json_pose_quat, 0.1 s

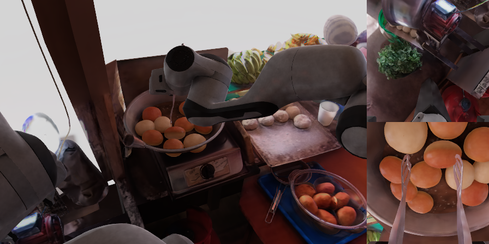R 584 118 347, 57 -12 -81, 19 98 -1, 58. L 154 512 408, 0 -1 -100, 75 -66 0, 78. Camera -242 279 983, 72 -15 -67, -20 -98 0
{"right": {"position": [0.584, 0.118, 0.347], "rotation": [0.305, 0.090, 0.947, -0.036], "gripper": 0.058}, "left": {"position": [0.154, 0.512, 0.408], "rotation": [0.003, 0.911, 0.413, -0.001], "gripper": 0.078}}

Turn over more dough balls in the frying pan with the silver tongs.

{"right": {"position": [0.613, 0.131, 0.331], "rotation": [0.238, 0.084, 0.967, -0.021], "gripper": 0.057}}
